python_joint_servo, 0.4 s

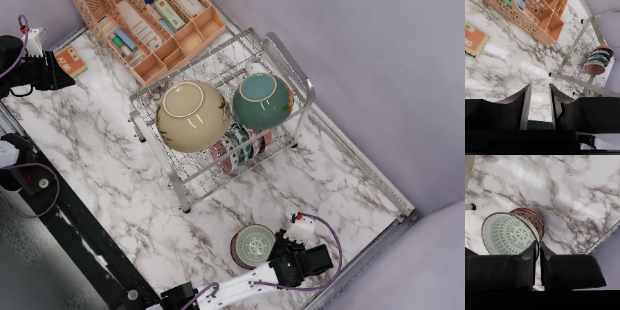R joints -22 112 101 -69 -28 -48, 378 -393 153, 31 39 -87, 51 -84 -19, 4. L joints 20 52 59 -50 19 -29, 250 324 241, 75 -5 -65, 41 -74 54, 35. Camera 222 -401 1592, 16 19 -97, 75 -66 0
right.servo_j([-0.388, 1.947, 1.771, -1.210, -0.488, -0.831])
right.gripper.move(0.004)
left.servo_j([0.354, 0.909, 1.023, -0.866, 0.327, -0.508])
left.gripper.move(0.035)

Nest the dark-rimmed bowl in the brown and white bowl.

right.servo_j([-0.391, 1.951, 1.763, -1.248, -0.520, -0.823])
right.gripper.move(0.000)
